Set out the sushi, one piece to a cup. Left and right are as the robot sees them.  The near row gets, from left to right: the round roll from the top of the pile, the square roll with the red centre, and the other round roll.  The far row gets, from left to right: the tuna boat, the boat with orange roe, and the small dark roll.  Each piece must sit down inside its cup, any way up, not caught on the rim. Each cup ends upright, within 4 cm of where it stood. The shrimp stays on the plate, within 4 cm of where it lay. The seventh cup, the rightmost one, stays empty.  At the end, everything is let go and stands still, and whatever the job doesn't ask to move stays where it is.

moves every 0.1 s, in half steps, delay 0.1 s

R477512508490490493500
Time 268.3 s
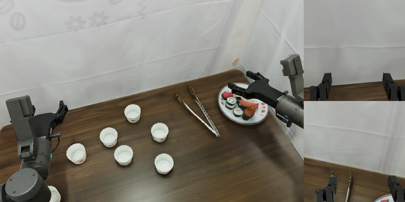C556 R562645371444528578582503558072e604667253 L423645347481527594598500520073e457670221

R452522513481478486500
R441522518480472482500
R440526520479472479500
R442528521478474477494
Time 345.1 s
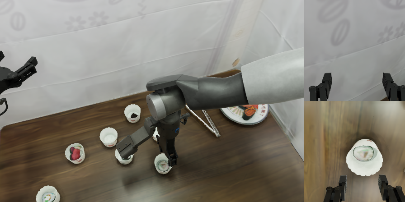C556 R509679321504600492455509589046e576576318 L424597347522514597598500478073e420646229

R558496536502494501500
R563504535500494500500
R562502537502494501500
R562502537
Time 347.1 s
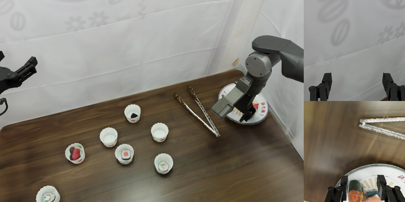C556 R569680359501600499436501577041e620584307 L424597347522514597598500478073e420646229

R532500520500498500500
R531500522e512516495
R536502521502498501500e514518494
R523500515
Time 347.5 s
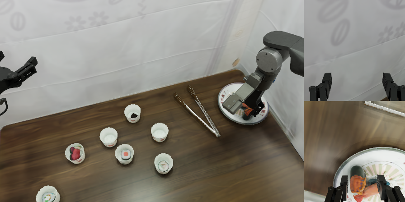C556 R576680363501600499434501575041e622585306 L424597347522514597598500478073e420646229

R519498514
R517498513
R516500511500498500500
R514502508
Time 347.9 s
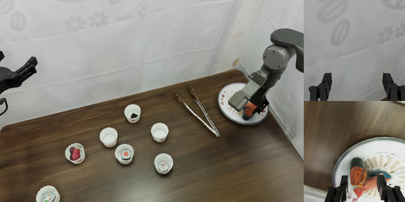C556 R579680365499600500433500574041e623586305 L424597347522514597598500478073e420646229

R515502506
R515502506
R513502506
R507502504
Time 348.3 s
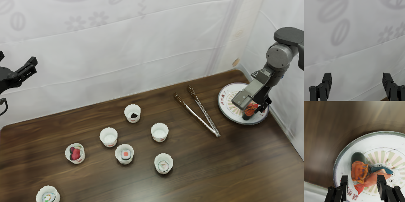C556 R582680367499600500433500574041e623587305 L424597347522514597598500478073e420646229

hold
hold
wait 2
R504522501501494498500
R504538499501492498500
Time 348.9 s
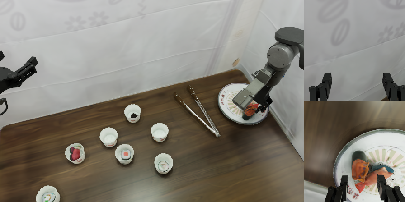C556 R583681367500600500432500574041e623587305 L424597347522514597598500478073e420646229

R506534495
R502528499500498500500
R502526501
R502526499e501520502
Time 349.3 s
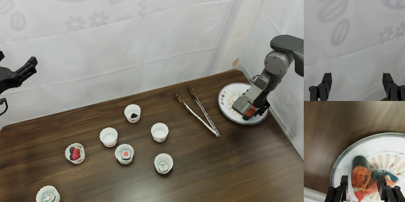C556 R583687367500600501430500572041e623589306 L424597347522514597598500478073e420646229

R502518501e502518501
R498512499
R500512500
R499512502
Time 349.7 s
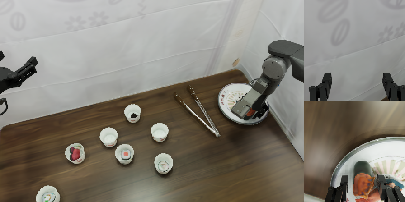C556 R584691367500600500430500571041e622591307 L424597347522514597598500478073e420646229

R499512502
R498514501
R500508500
R500502500500498500477
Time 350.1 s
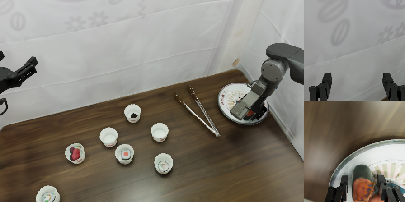C556 R584694367500600500430500571041e622592307 L424597347522514597598500478073e420646229

R500500500500498500477
R499500502500500500485
R501500502500500500488
R500500500500500500488
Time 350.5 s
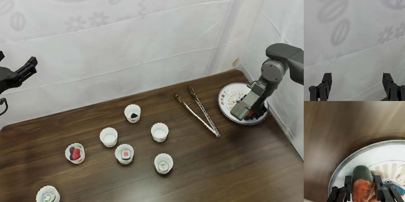C556 R584694367500600500429500571031e622592307 L424597347522514597598500478073e420646229

R498500499500500500488
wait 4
R501486496
R500470492
R499448496
R498434499
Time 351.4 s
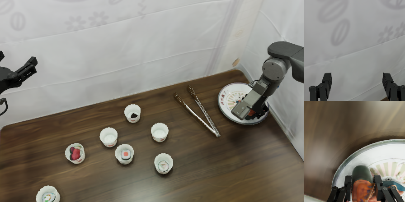C556 R584690366501600500429501571031e623591306 L424597347522514597598500478073e420646229

R479432502
R463440498501500502490
R443460494501500504490
R435476494501500504490
